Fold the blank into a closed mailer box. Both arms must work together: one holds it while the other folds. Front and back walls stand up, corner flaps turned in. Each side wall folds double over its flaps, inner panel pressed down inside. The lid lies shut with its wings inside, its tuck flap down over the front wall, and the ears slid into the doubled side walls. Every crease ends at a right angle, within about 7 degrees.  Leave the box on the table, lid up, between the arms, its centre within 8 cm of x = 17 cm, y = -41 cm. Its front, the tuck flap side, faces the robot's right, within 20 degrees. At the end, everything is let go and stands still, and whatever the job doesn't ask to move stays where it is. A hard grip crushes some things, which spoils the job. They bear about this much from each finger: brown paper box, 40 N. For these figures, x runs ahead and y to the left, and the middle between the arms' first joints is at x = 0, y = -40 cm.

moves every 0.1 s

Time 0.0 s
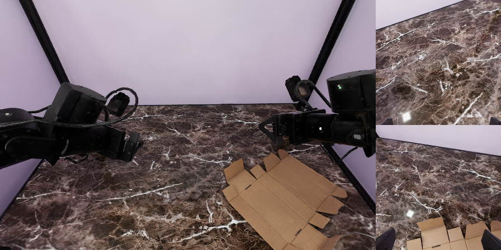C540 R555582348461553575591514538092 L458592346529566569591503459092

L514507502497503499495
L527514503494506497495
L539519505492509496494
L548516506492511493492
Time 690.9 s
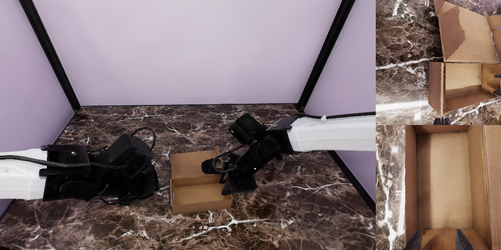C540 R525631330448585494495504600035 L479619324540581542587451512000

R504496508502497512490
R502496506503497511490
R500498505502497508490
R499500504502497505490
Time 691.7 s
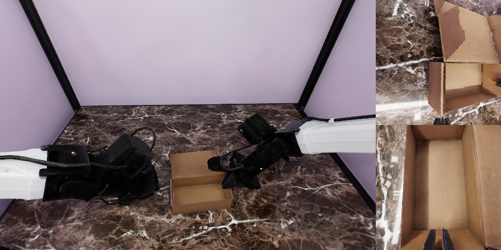C540 R525630331440580494494502600007 L479619324540581542587451512000

R500505503500498501495
R501505503500499501495
R501504503
R501504503
R501504503
R501504503500499500505
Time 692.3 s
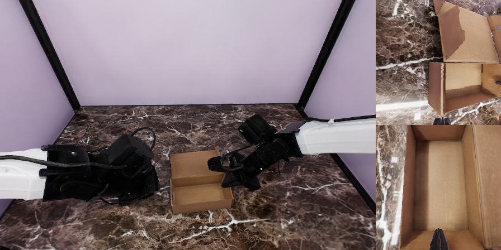C540 R525631331439579495493502600000 L479619324540581542587451512000

R501504503
R501505502
R500505501
R500504500
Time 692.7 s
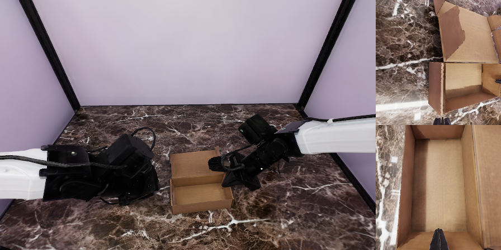C540 R526631332439579494493502600000 L479619324540581542587451512000

R500502500
hold
hold
hold
hold
R500501500
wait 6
R500500500
R500498500
R500497500
R500496501
R501495501
R501493501
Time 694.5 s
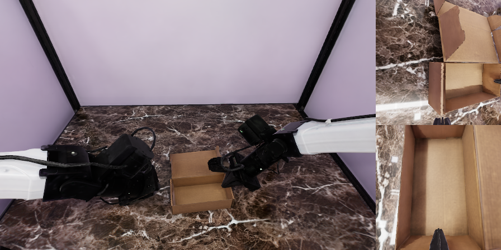C540 R526632332439579494492502600000 L479619324540581542587451512000

R500493501
R500493501
R499493501
R499493502
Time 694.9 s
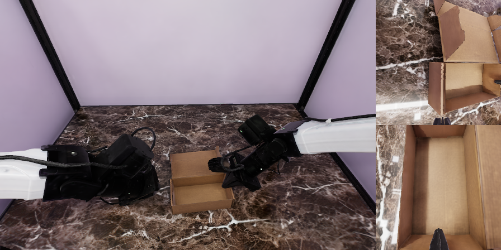C540 R526632331440579493492503600000 L479619324540581542587451512000

R499494502
R500493502
R499494502
R499495501
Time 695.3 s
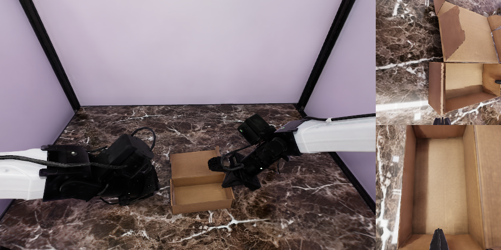C540 R526631332440579493492503600000 L479619324540581542587451512000

R500496501
R500497501
R500497501
R500497501
R500497501
R500497501
R500497501
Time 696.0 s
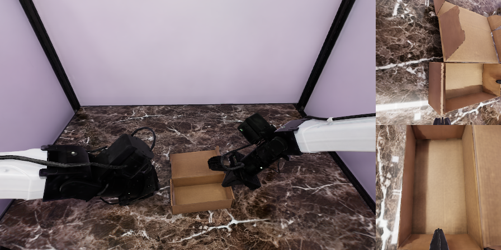C540 R526630332439579494492502600000 L479619324540581542587451512000

hold
hold
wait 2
L509508506501501496500
L517515511501502492500
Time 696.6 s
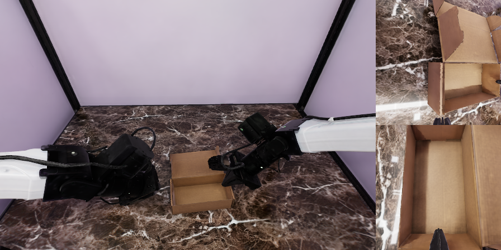C540 R526630332439579494492502600000 L480619325541580543586450511000

L517516511501502493500
L518519512501503492500
L519514511502504491500
L520512512502504490500
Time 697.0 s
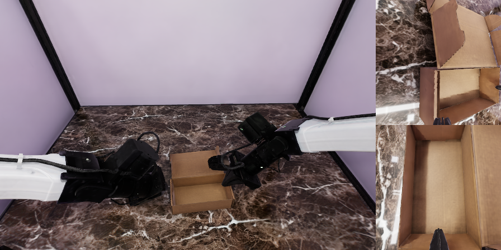C540 R526630332439579494492502600000 L484625328546578542583445511000

L516510509502504492500
L515508506502503491500
L513506504502503489500
L511507503502502489500
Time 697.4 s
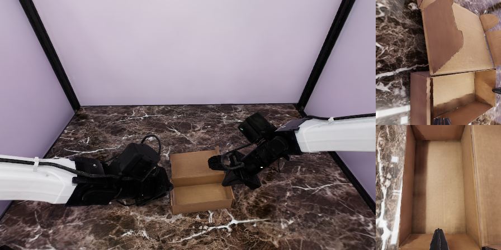C540 R526630332439579494492502600000 L488628329552574543579439509000

L511508503502502488500
L510505503502501489500
L510504503502501489500
L511502504502501489500
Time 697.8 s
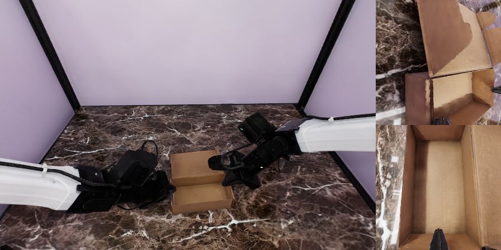C540 R526630332439579494492502600000 L490630329558569543574433507000

L509503503501500489500
L507502503500500492500
L505500502500500494500
L504497502500500495500
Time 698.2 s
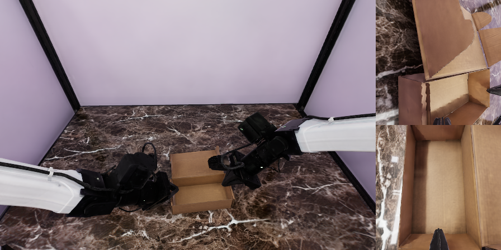C540 R526630332439579494492502600000 L491631330562565544570429507000

L502499502500500496500
hold
hold
L500502500
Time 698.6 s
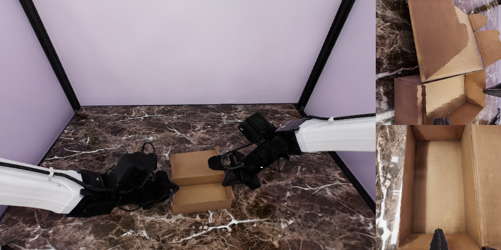C540 R526630332439579494492502600000 L492630330563564544568427507000

L500502499
hold
hold
hold
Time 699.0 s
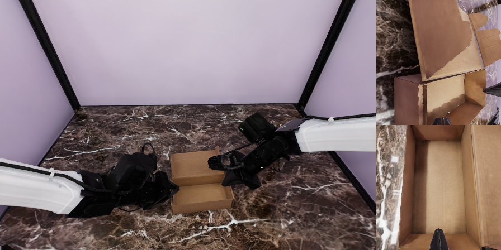C540 R526630332439579494492502600000 L492631330564563544568427507000

hold
L500502500
L500503500
L499504500
L499504500
L500504500
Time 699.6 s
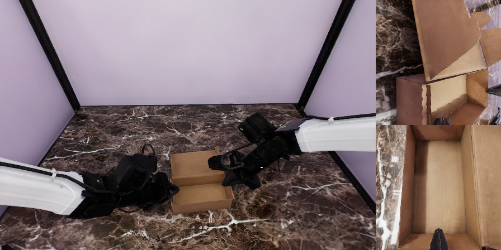C540 R526630332439579494492502600000 L492632330564564543568427507000

L500504501
L500502501
hold
hold
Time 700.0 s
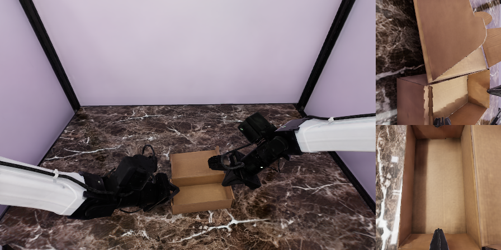C540 R526630332439579494492502600000 L492633330564563543568427507000

hold
L500498500
L500496500
L500495500
L500493500
L499487500500500502500
L498480500500500504500
L498480500500500504500
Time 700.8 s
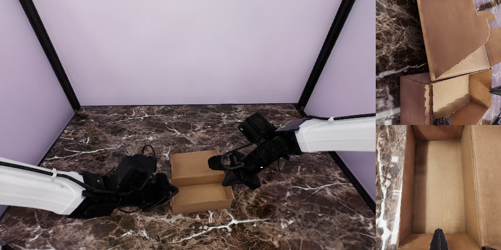C540 R526630332439579494492502600000 L491632330563565543569428508000

L500481501
L502484501
L502488501
L503486502
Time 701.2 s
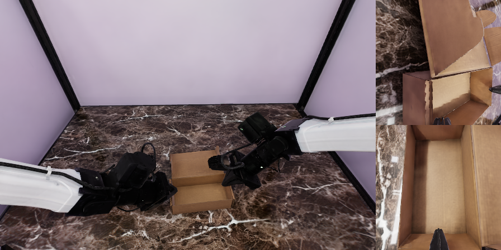C540 R526630332439579494492502600000 L490632329561567542571430509000

L504485503
L505485503
L503488502
L501494502
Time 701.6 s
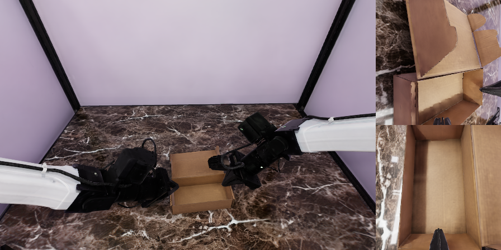C540 R526630332439579494492502600000 L491628330562566543570429508000

hold
L499502501
hold
hold
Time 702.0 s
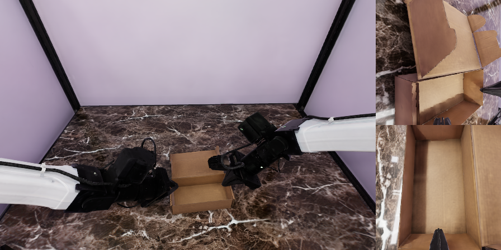C540 R526630332439579494492502600000 L491628330562566543570429507000

hold
L501505500
L502509500500500498500
L502512500
L502515500500500497500
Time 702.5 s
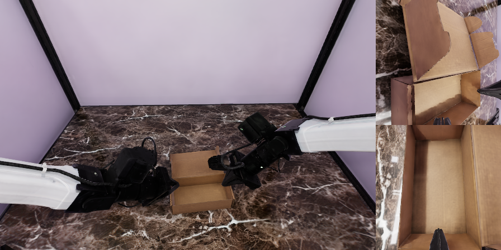C540 R526630332439579494492502600000 L492627331563564544569428506000

L500518498
L498519497
L497517496
L496516496
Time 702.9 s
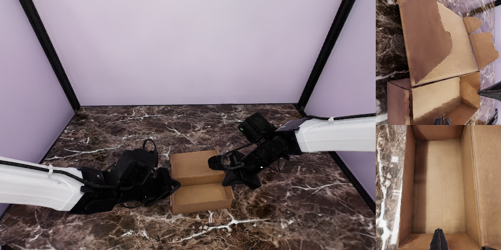C540 R526630332439579494492502600000 L493628331564562545568427506000

L496517495
L495518495
L495519494
L495519494
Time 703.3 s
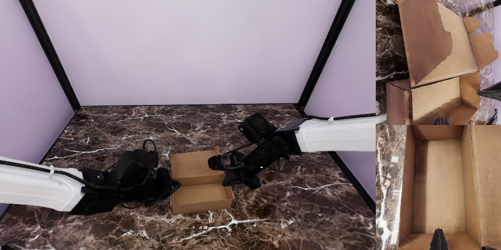C540 R526630332439579494492502600000 L493628332564562545567426506000

L495519494
L495519495
L495518495
L495517494
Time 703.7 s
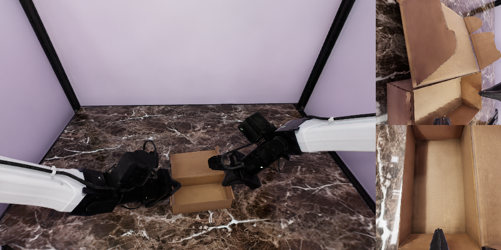C540 R526630332439579494492502600000 L493629332564562545567426506000

L495516494
L495516494
L496514495
L498508496
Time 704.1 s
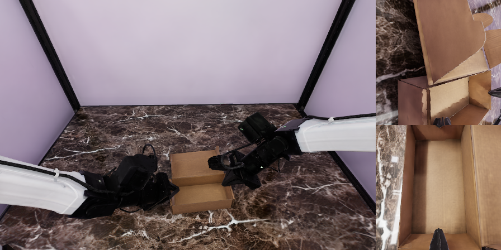C540 R526630332439579494492502600000 L492633331563564544569428506000

L500501498
hold
hold
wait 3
L500498499500501497500
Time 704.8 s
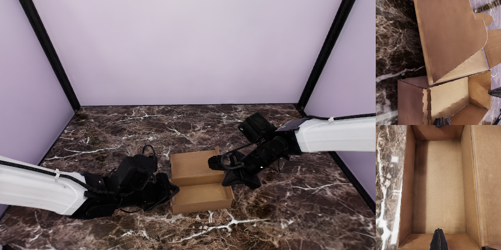C540 R526630332439579494492502600000 L492633330564563544568427507000

L499495499500501496500
L499494499501501490500
L497492500501500486500
L497491501502500481500
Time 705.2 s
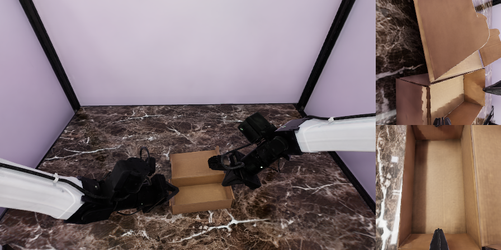C540 R526630332439579494492502600000 L491633330569557544561421506000

L498490501502500480500
L501492501502500484500
L504494502501501490500
L506495502501501494500
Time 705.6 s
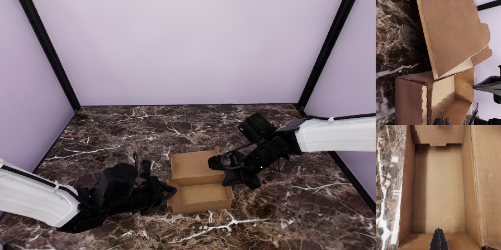C540 R526630332439579494492502600000 L490632329576548544551414506000

L505497502501501496500
L503497503501500497500
L503497503
L502497503
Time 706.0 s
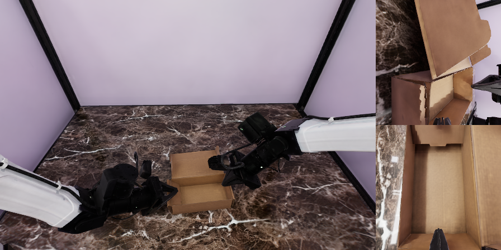C540 R526630332439579494492502600000 L491632329577547544550413506000

L502497503
L502497503
L501497503
L501497503
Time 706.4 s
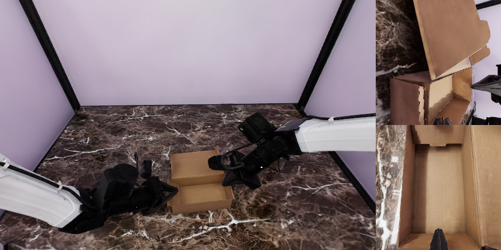C540 R526630332439579494492502600000 L491632329577546544549413505000

L501497503
L501498502
hold
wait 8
L501494501500500505500
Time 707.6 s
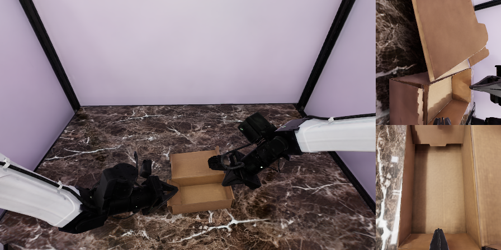C540 R526630332439579494492502600000 L491632330577546544549413505000

L501490501499500510500
L498487500499500517513
L494485498499500523513
L488490496498500529524
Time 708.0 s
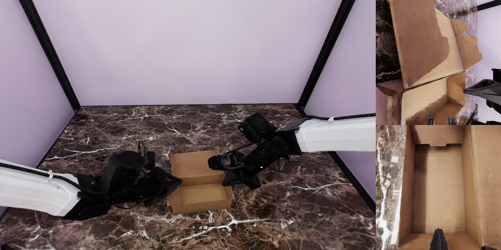C540 R526630332439579494492502600000 L494625332573552544556417506015

L483498493497500534514
L480511491497499536518
L477519490497499537510
L478523491498499536516
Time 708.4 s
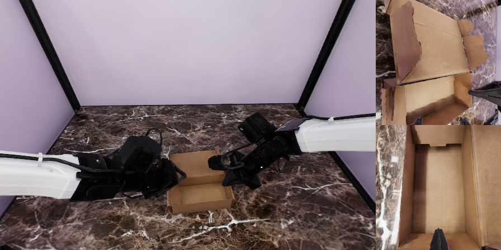C540 R526630332439579494492502600000 L494622332558569543574433508036

L479526493498499536510
L478526494499499536516
L478522493500499535510
L479520494500499533506
